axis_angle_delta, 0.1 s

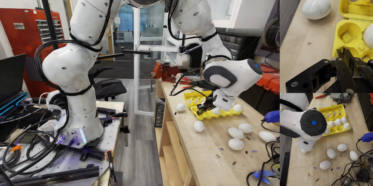R 567 118 47, -18 44 -88, 94 34 -2, 10. Camera 226 -481 478, 2 88 -47, 100 -1 2

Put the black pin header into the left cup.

position: 0.6 0.3 -0.8; rotation: -0.13 -0.88 0.46 0.9; gripper: 1.8
